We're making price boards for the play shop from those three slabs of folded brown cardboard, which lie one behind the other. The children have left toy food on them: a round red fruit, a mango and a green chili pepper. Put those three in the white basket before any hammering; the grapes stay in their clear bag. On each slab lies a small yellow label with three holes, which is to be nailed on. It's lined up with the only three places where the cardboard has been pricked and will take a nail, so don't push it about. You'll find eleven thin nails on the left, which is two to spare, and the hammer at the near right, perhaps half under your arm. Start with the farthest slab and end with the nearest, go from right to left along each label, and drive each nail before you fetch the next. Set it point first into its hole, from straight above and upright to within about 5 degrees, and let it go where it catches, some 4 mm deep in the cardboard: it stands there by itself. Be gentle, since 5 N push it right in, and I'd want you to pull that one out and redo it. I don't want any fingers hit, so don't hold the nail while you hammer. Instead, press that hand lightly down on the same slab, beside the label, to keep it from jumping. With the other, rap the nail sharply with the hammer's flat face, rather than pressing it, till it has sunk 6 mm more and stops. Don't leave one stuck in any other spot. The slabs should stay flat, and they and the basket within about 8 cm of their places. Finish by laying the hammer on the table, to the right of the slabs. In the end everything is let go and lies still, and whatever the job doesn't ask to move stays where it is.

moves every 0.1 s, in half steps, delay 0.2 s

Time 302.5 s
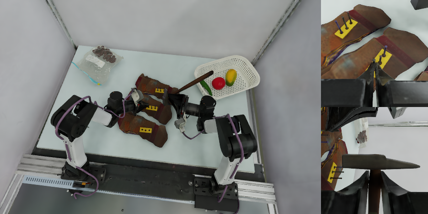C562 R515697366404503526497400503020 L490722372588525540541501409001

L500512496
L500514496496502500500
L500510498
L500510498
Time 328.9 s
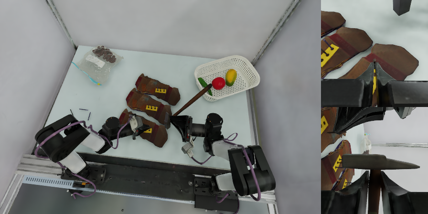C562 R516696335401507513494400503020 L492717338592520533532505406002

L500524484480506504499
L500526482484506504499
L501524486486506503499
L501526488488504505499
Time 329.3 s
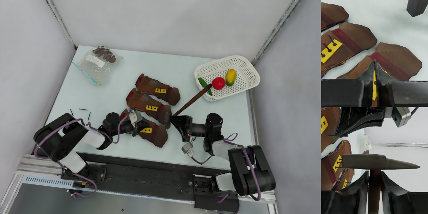C562 R516696335401507513494400503020 L491718341592523533535497406002

L501530488488504505499
L501526488488504505499
L499522490490502505499
L499514492492502503499
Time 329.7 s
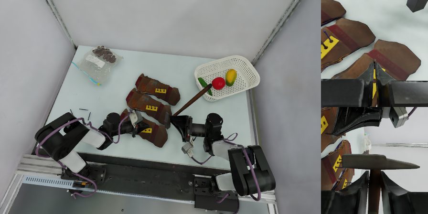C562 R516696335401507513494400503020 L491721340591525532534494406002

L501512492492504503499
L501510492494502501499
L501510492494502501499
L501508494494502501499
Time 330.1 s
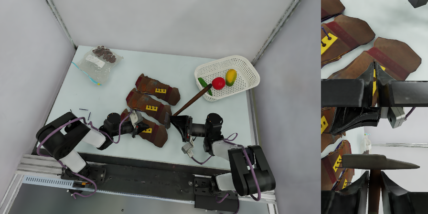C562 R516696335401507513494400503020 L491722340591526531534494406002

L501506494
L502504496
L502504498
hold
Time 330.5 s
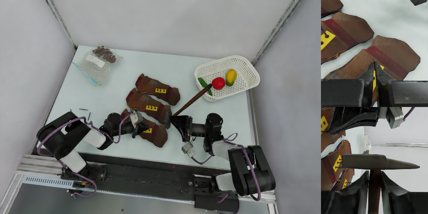C562 R516696335401507513494400503020 L491722340591527530534492406002

hold
hold
hold
L500498500
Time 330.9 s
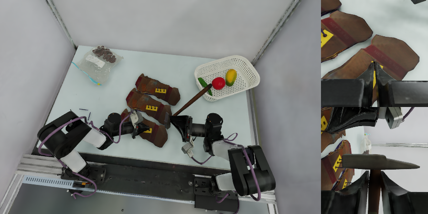C562 R516696335401507513494400503020 L491723339591528529533491406002

hold
L502498500
L502496500504500500499
L504496498
L504496498
L502496500
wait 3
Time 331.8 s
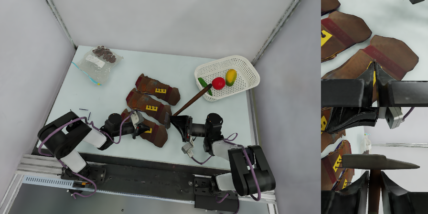C562 R516696335401507513494400503020 L492723339591528529533491406002

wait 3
L498498500
L498500502500502500499
L498502500
L496506500
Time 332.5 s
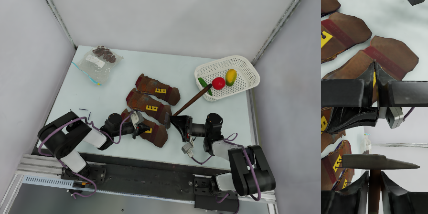C562 R516696335401507513494400503020 L492723339592527529533491406002

L496508500498500502499
L496510500
L496512500496500504499
L496514500494500505499
L498516500494500505499
L498520502494500505499
L498520502494500505499
L498516502494500505499
L498508502
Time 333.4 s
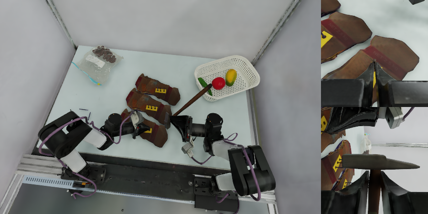C562 R516696335401507513494400503020 L492723339591528529533492406002

L498506502
L498506502
L498506502
L498506502
L500506500
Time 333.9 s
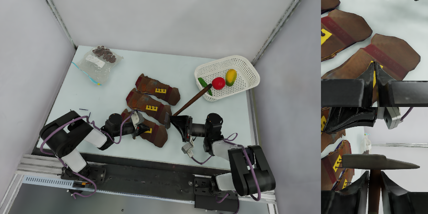C562 R516696335401507513494400503020 L492724339591529529533491406002

L500504498
hold
hold
hold
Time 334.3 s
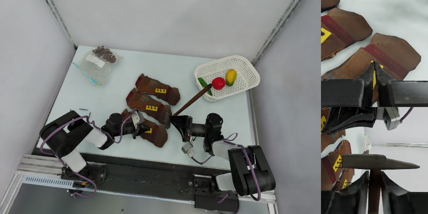C562 R516696335401507513494400503020 L492725339591530529533491406002

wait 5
L500502496502500500499
L500502496506500501499
L499502494510500501499
L500502496514500501499
L499502494516500502499
